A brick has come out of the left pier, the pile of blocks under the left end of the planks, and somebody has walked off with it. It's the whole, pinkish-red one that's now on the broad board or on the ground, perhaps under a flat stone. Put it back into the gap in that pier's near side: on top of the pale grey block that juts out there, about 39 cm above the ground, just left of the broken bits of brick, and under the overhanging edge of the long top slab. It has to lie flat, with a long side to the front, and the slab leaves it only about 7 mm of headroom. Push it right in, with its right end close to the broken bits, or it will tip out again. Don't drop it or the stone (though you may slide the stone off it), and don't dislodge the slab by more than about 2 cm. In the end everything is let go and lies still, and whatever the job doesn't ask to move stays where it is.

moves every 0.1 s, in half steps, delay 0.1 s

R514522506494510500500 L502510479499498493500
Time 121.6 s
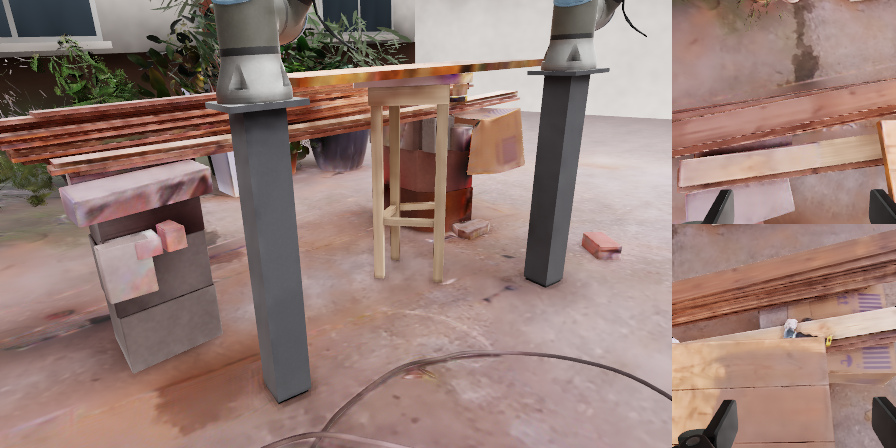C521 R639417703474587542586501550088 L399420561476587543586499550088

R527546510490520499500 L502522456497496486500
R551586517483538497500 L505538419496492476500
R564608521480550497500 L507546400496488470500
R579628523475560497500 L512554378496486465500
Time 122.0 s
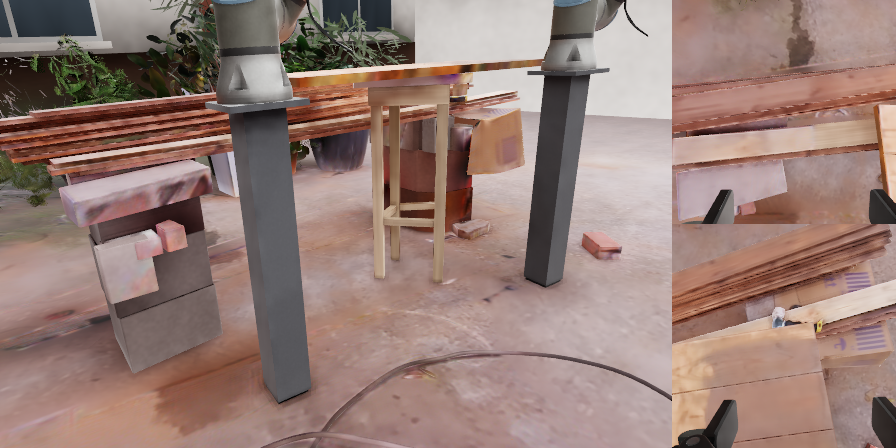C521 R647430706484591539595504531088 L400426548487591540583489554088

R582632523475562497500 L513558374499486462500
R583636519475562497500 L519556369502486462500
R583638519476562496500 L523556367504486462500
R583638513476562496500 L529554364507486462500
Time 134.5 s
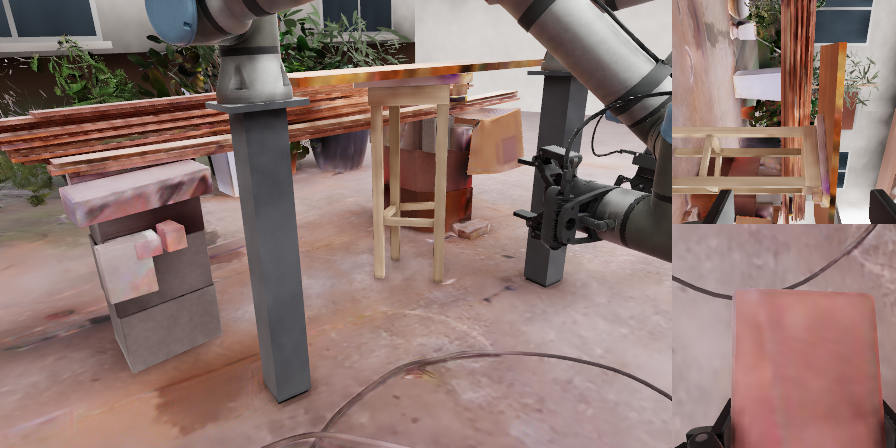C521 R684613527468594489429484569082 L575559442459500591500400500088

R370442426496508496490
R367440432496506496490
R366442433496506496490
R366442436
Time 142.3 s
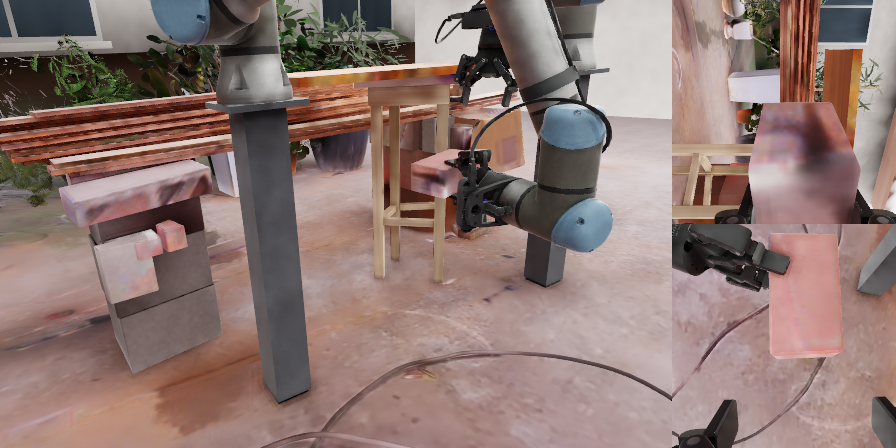C521 R577532494476594476428500570087 L549561467460498592501400499057

R513486513 L363532433501504501490
L362530437
L360532439501504501490
L359532440501504501490
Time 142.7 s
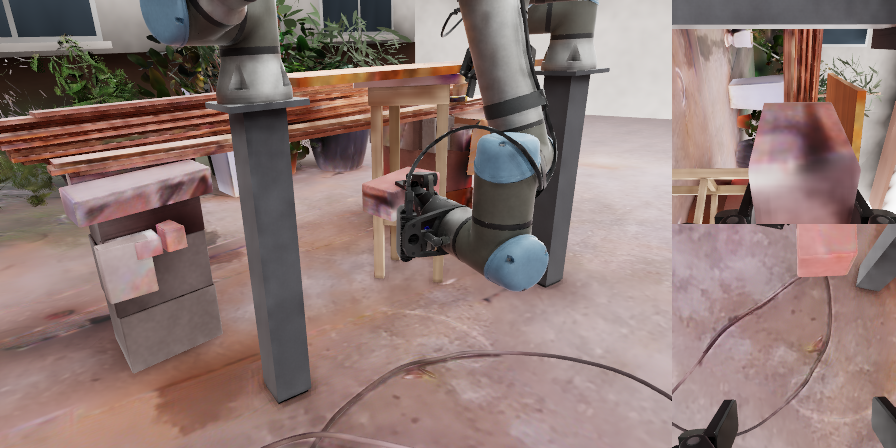C521 R579530497476594476428500570087 L520567453462498593501400498057

L359530443501506501490
L356528446
L356528448500504500490
L355530453499504499490
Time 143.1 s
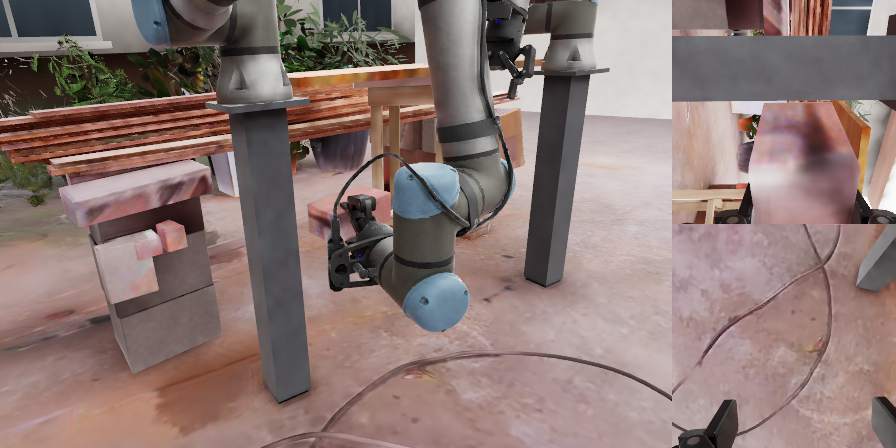C521 R579530497476594476428500570087 L498572443465497594501400497057

L355530456499506499490
L352528461497506500490
L350528465
L350528474497504500490
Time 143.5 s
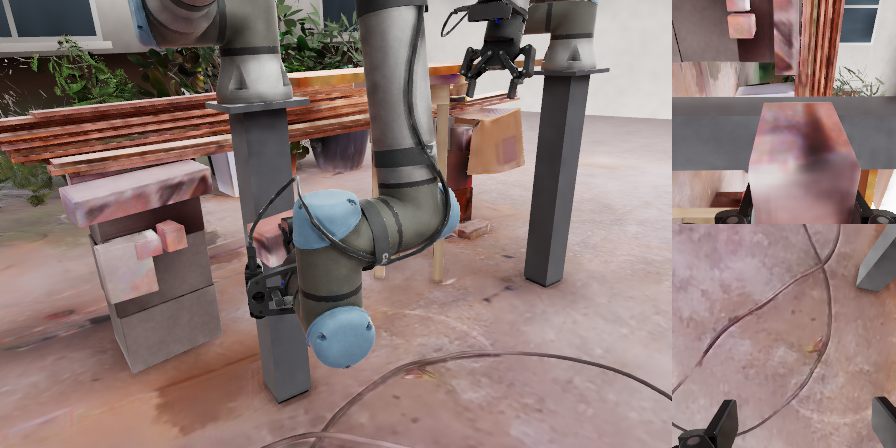C521 R579530497476594476428500570087 L471577435468499595500400499057

L350530482499504499490
L350530502497504500490
L350530519499504499490
L356530547
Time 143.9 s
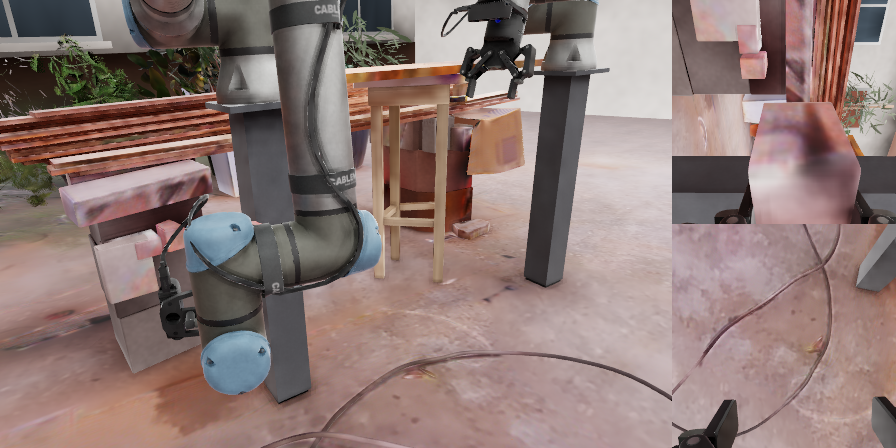C521 R579530497476594476428500570087 L440583433471501596500400501057

L361530564
L371528586504500501490
L377526591
L384524601
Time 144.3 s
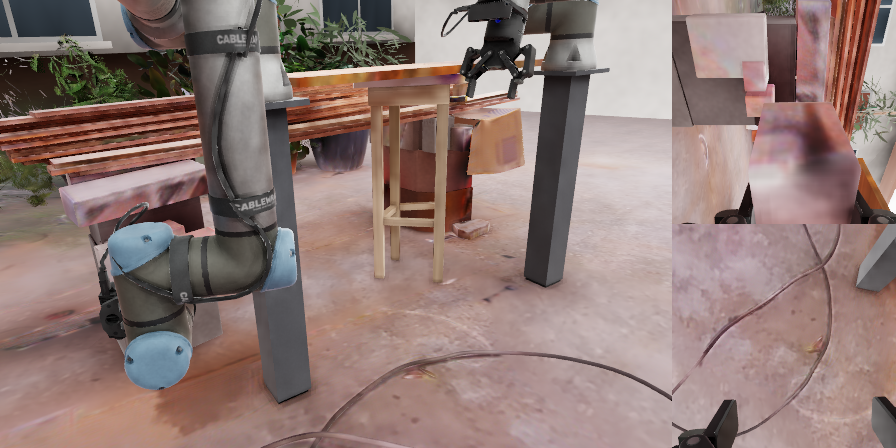C521 R579530497476594476428500570087 L418588444471501596500400501057

L386522604
L392520607
L398518604
L415512593
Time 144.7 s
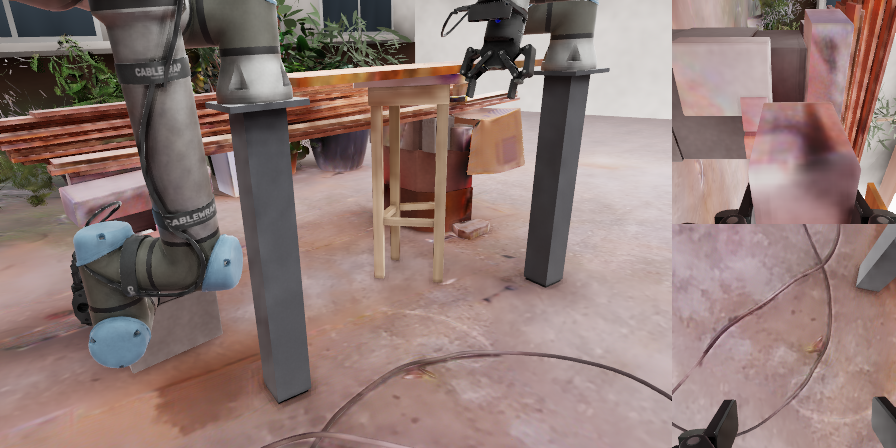C521 R579530497476594476428500570087 L395593465471500596500400500057

L429508582
L450504561
L462502549
L482500527
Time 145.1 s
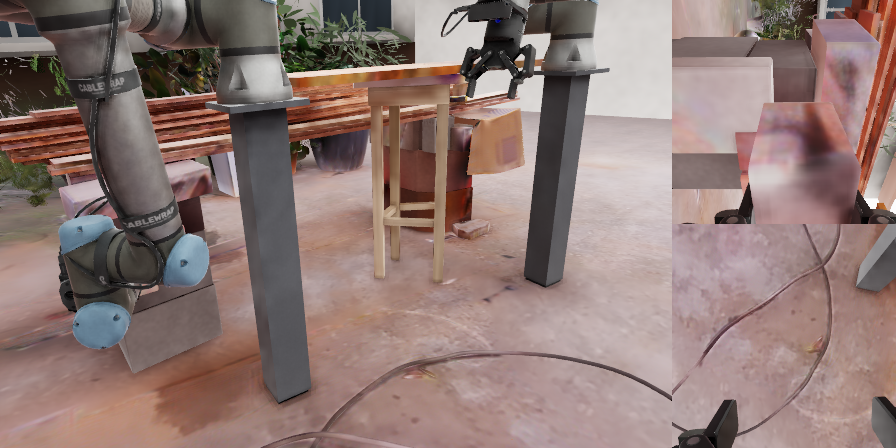C521 R579530497476594476428500570087 L384594476471500596500400500057

L494500514
L501500504
hold
hold
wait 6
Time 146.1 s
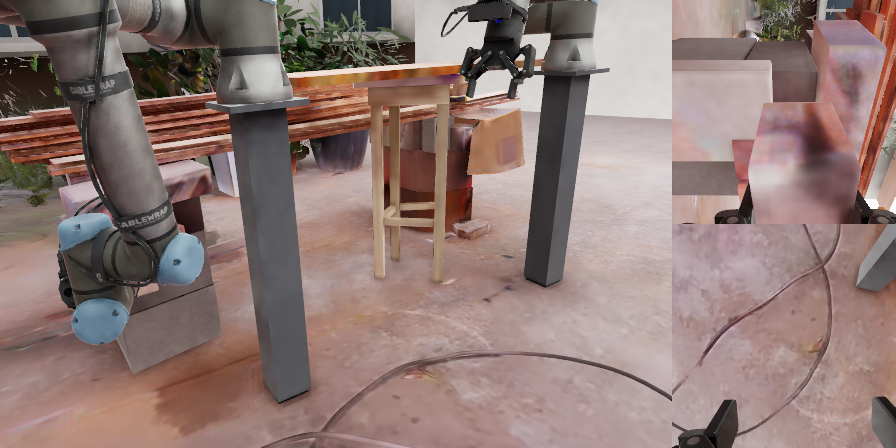C521 R579530497476594476428500570087 L383594478471500596500400500057

L491498508
L484498518
L472496531
L464496538499498501490
L464494541
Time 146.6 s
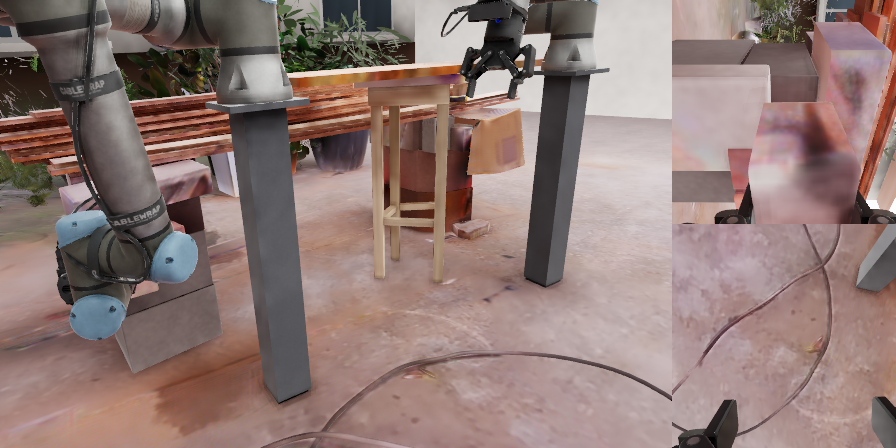C521 R579530497476594476428500570087 L380593482471500596500400500057

L467496535
L476496524
L479498518
L490498507
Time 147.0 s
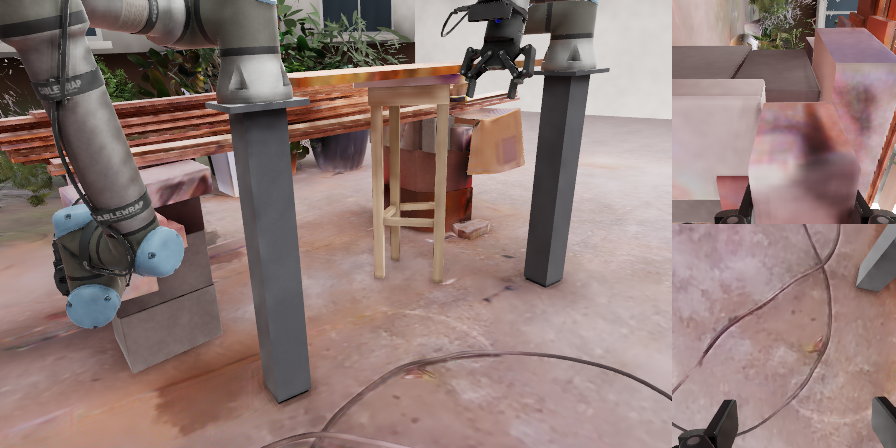C521 R579530497476594476428500570087 L375593489471500596500400500057

L496498501
L500498497
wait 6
L500502497
L499504496
L499506496499500501490
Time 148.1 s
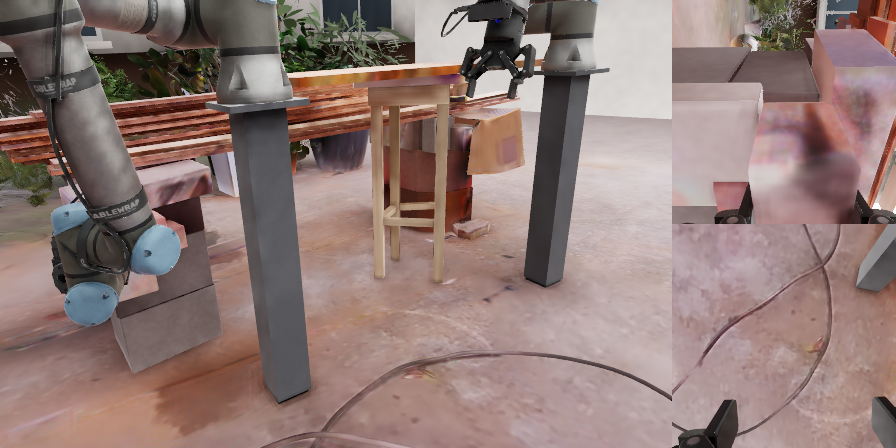C521 R579530497476594476428500570087 L374592489471500596501400500057

L500504497
L500504500
L501506501
L501506501
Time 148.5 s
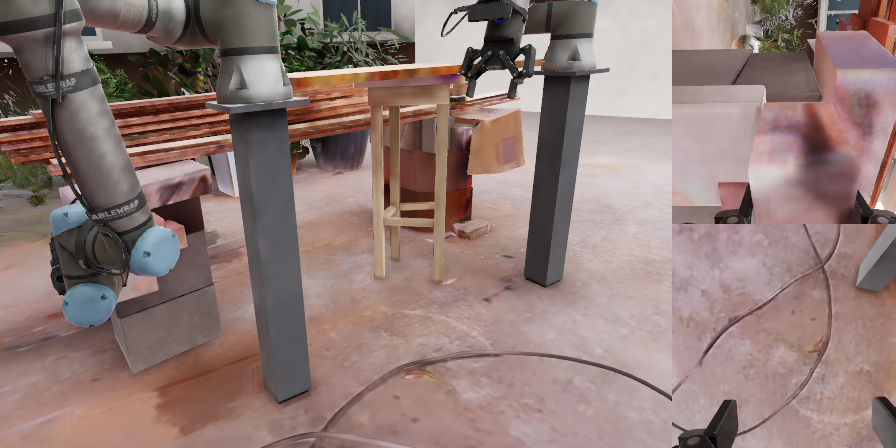C521 R579530497476594476428500570087 L373593489471501596501400501057

L501508501
L500506500
L500508503
L500506503
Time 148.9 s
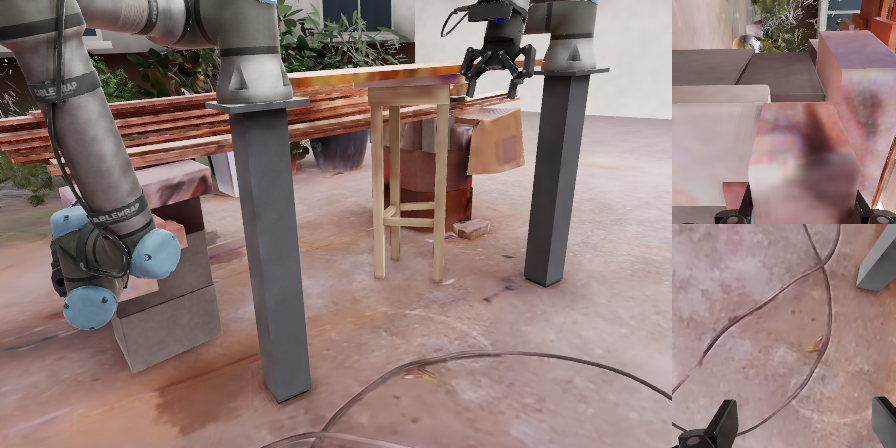C521 R579530497476594476428500570087 L374594489471501596501400501057

L500508503
L500500500
hold
L501498499
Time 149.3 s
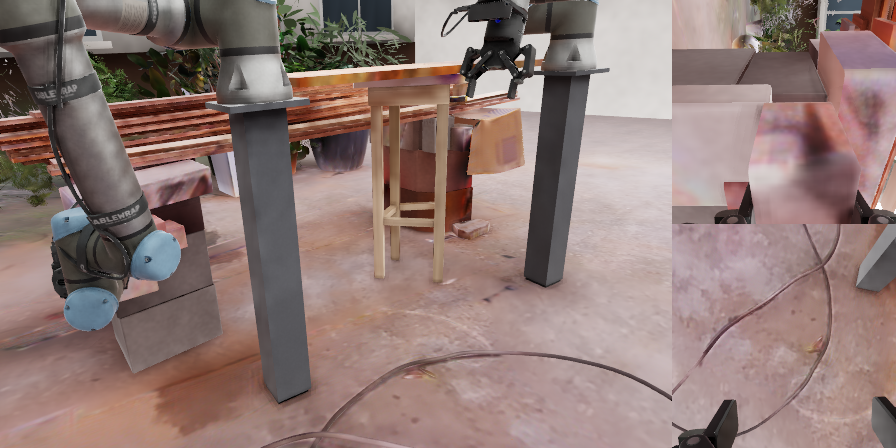C521 R579530497476594476428500570087 L374594489471500596501400501057

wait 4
L497496503
L497494506
L496494507
L496498507
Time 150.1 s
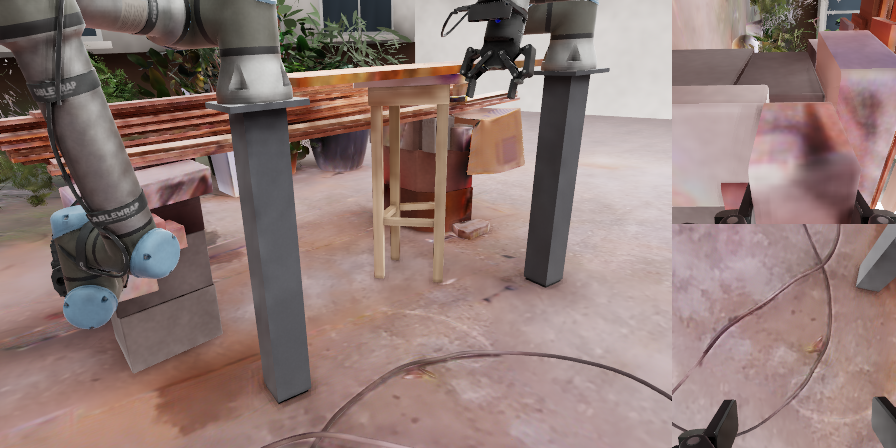C521 R579530497476594476428500570087 L373594489471500596501400501057

L494500506
L494500506
L493500507
L494502508
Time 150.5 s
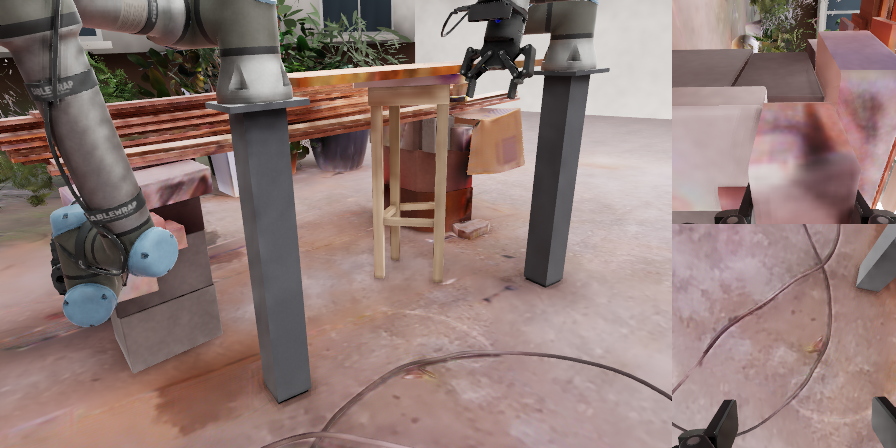C521 R579530497476594476428500570087 L372593490471500596501400501057

L493502510
L493500510
L490500516
L490500516
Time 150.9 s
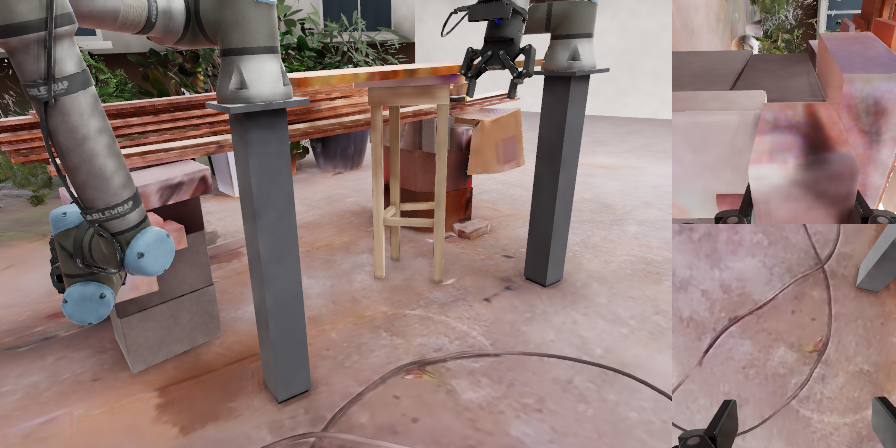C521 R579530497476594476428500570087 L371593492471501596501400501057

L487502516
L489500517
L487502518
L487502518
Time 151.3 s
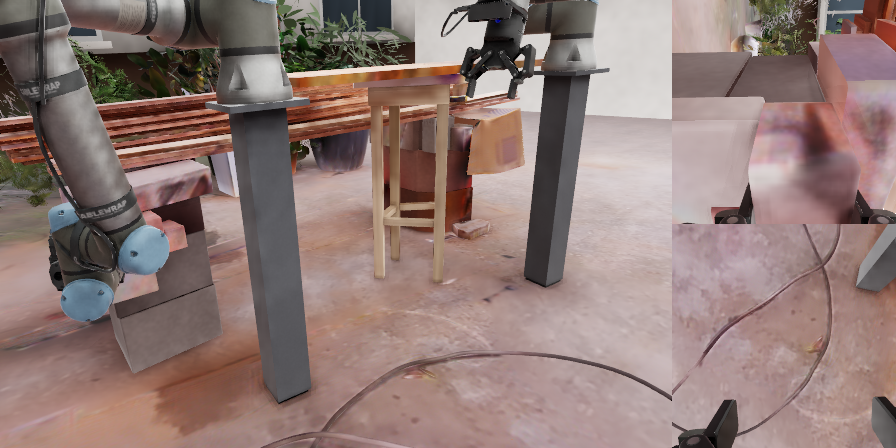C521 R579530497476594476428500570087 L369593495471501596501400501057

L490502513
L490502513
L490502513
L491502511
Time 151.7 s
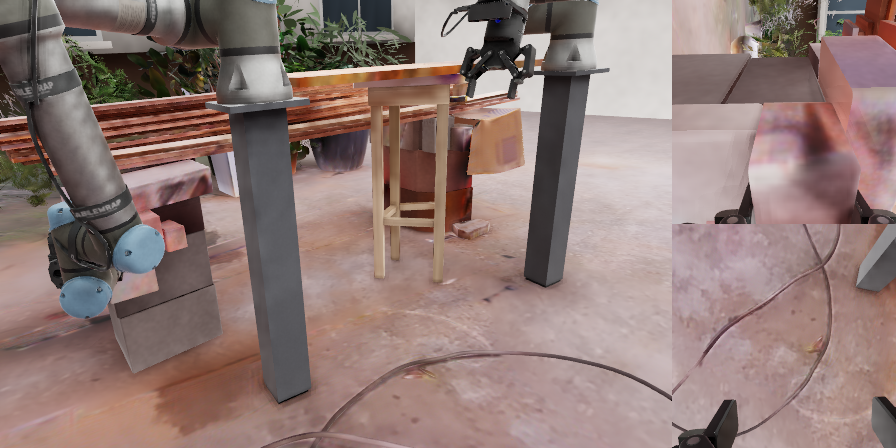C521 R579530497476594476428500570087 L367593497471500596501400501057

L493502510
L491502514
L490502516
L490502513
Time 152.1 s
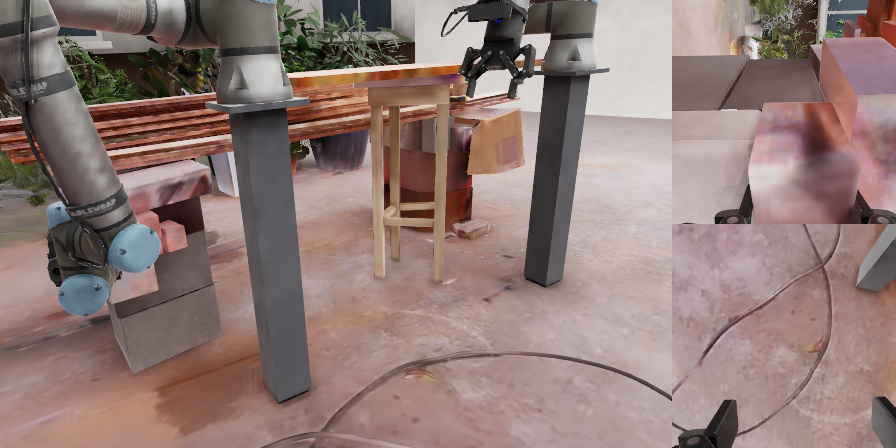C521 R579530497476594476428500570087 L365593499471501596501400501057

L496500507
hold
hold
hold
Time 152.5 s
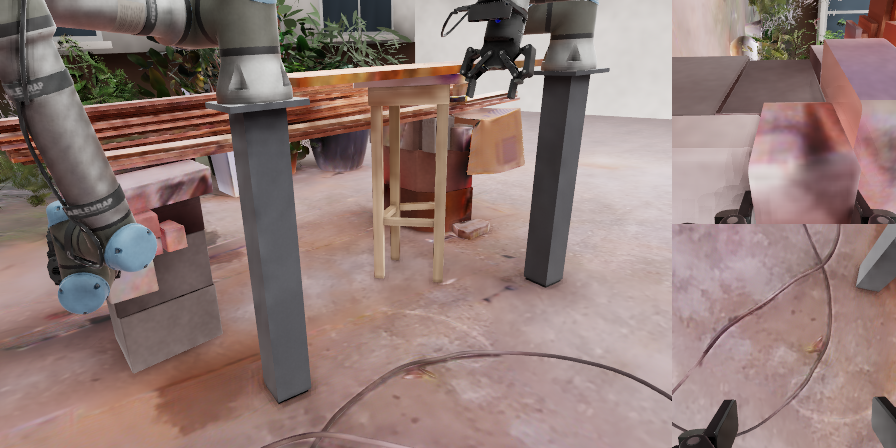C521 R579530497476594476428500570087 L365593500471501596501400501057

L499502501
L499502504
L499504504
L499502504
L497502506
L496502504
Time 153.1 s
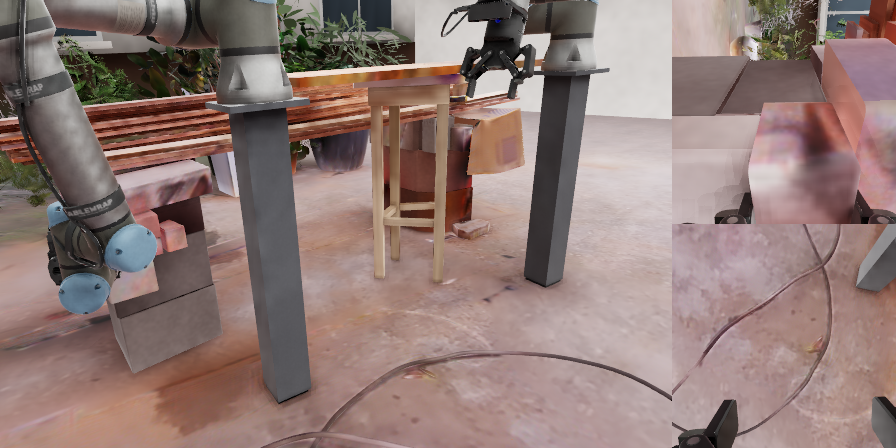C521 R579530497476594476428500570087 L364594501471500596501400501057

L497502503
L497502503
L497502503
L496502504
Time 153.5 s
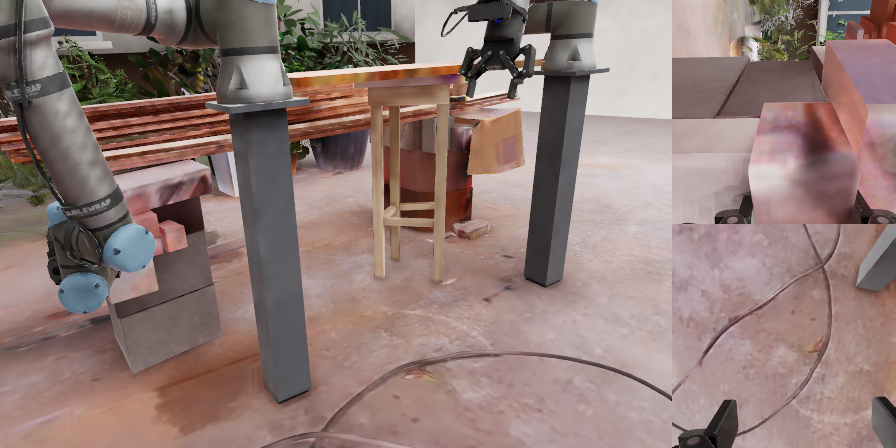C521 R579530497476594476428500570087 L364594502471500596501400501057

L497502503
L499500504
L499500504
L499500504
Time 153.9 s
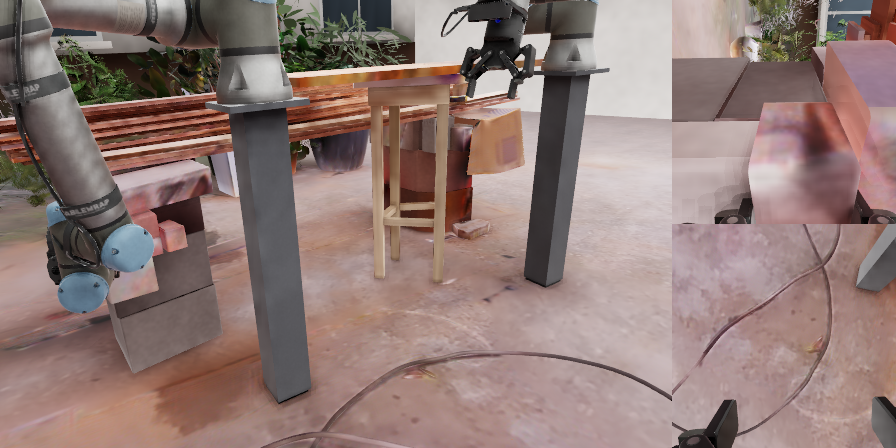C521 R579530497476594476428500570087 L363594502471501596501400501057

L497502506
L497502503
L500500500
L500500500
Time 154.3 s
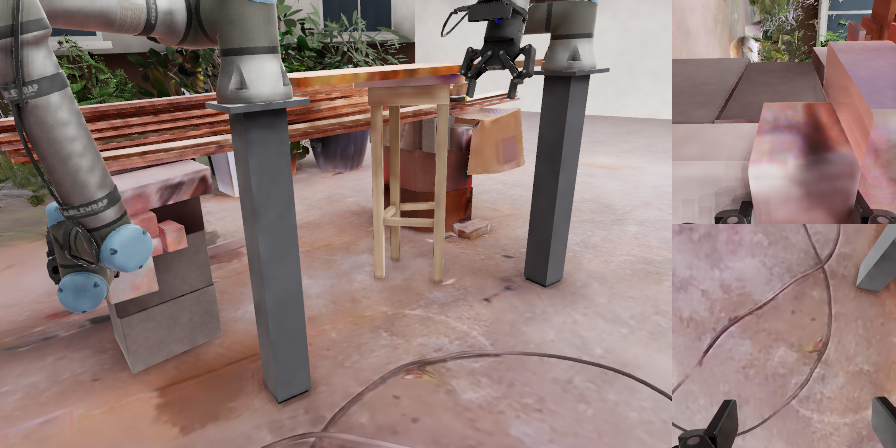C521 R579530497476594476428500570087 L363594502470501596501400501057

hold
hold
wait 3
L500502500
L500502500500500500515
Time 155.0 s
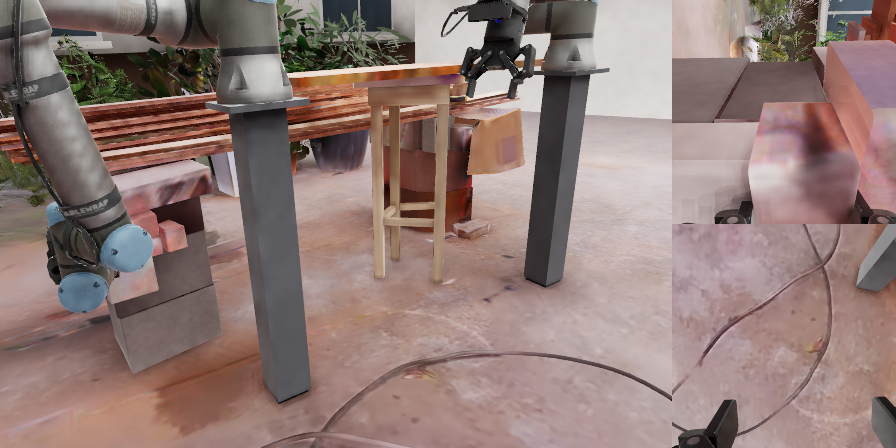C521 R579530497476594476428500570087 L363594502471500596501400501057

L500502500500500500515
L500500500500500500515
L500500500500500500511
L500500500
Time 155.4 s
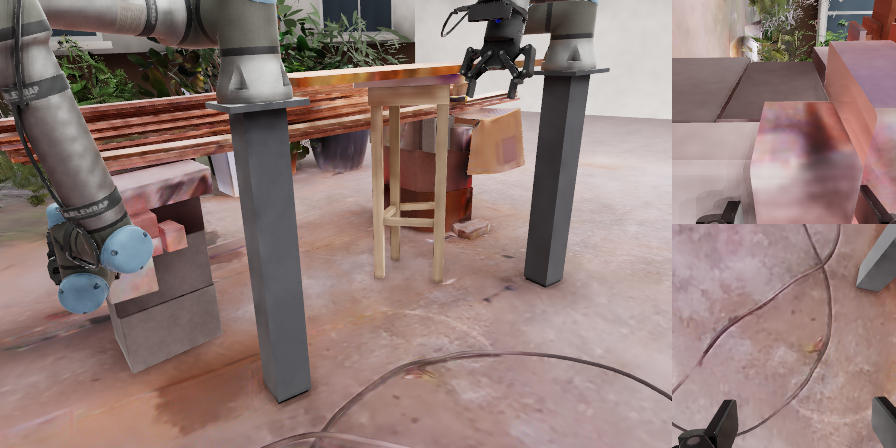C521 R579530497476594476428500570087 L363594503471500596501400500071

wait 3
L504502487
L510500473
L517500449500500500507
L520500435500500500507
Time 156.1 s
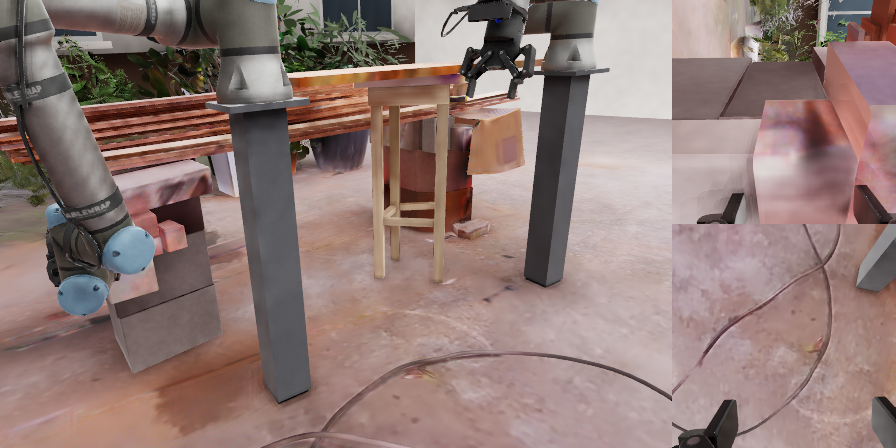C521 R579530497476594476428500570087 L365594499471500596501400501072

L520500424500500500507
L520500424
L519500434
L517500441
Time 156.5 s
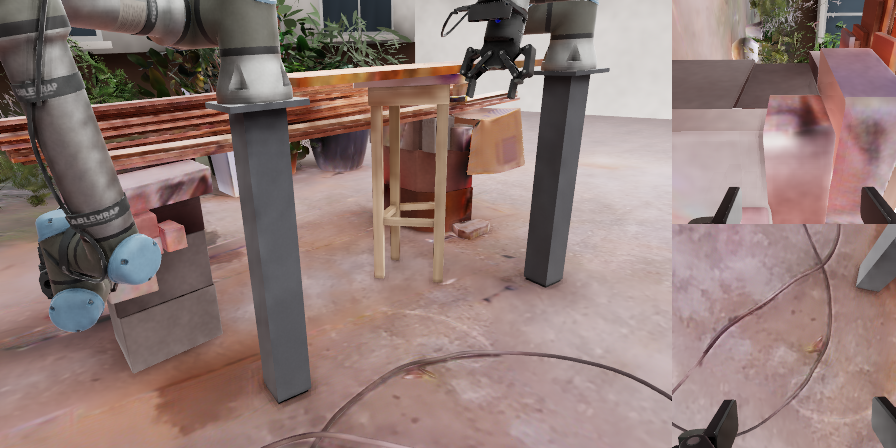C521 R579530497476594476428500570087 L368594487471500596501400500079

L513500456
L510500465
L504500482
L501500490
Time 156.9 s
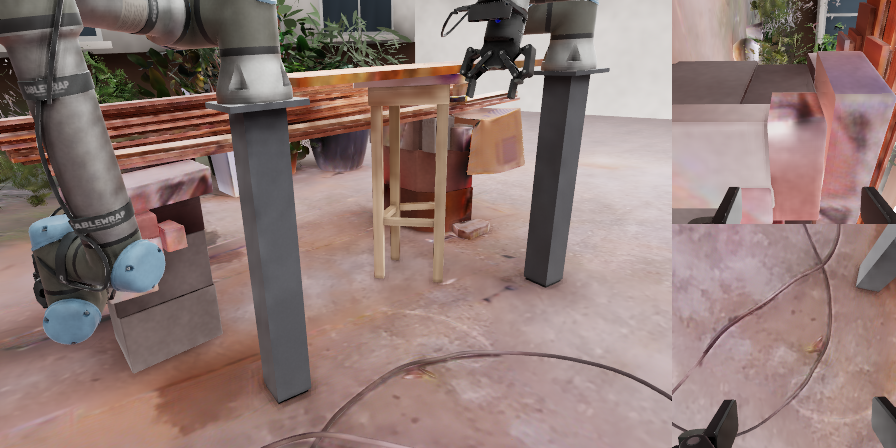C521 R579530497476594476428500570087 L371594480471500596501400500079

hold
hold
hold
hold
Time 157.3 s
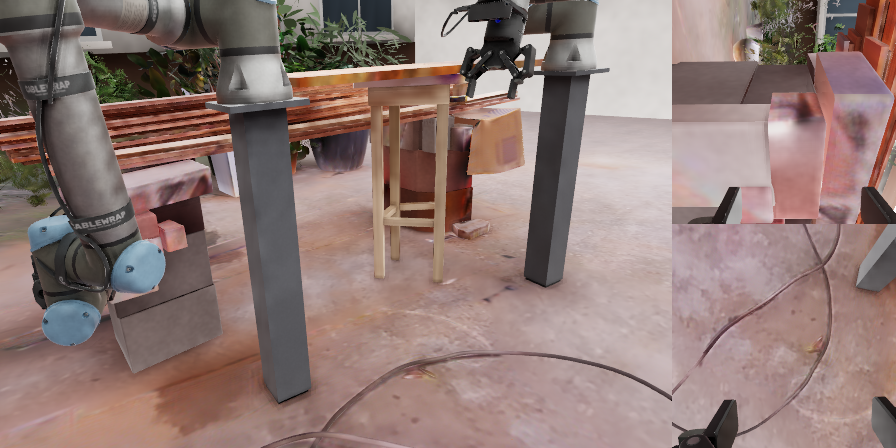C521 R579530497476594476428500570087 L371594479471500596501400500079

hold
hold
hold
hold
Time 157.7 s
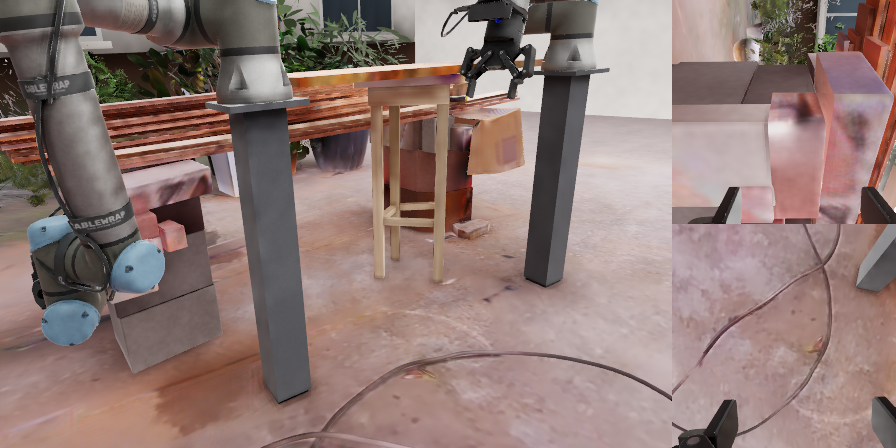C521 R579530497476594476428500570087 L371594479471500596501400501079

hold
hold
hold
hold
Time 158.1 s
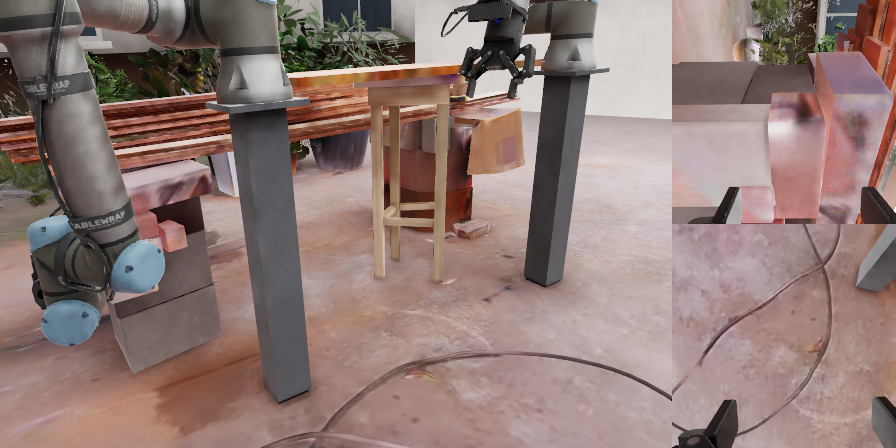C521 R579530497476594476428500570087 L371594479471500596501400501079

done
